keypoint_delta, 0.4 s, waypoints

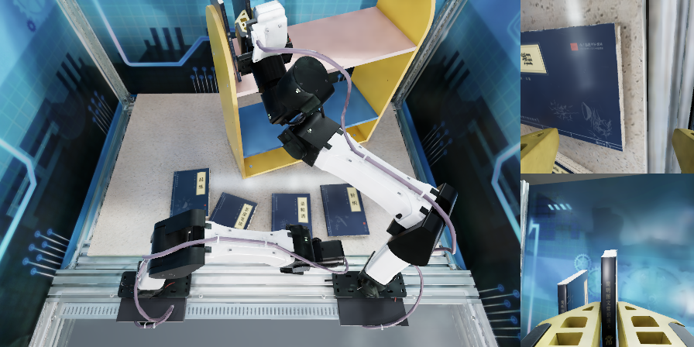R -21 275 481, -32 -41 85, 95 -10 31, 8. L 90 789 211, 5 92 38, -11 38 -92, 75. Camera 849, 0 86 50, 100 1 0

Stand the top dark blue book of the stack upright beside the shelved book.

R480520506502496498486497494 L500500500499502496500498504
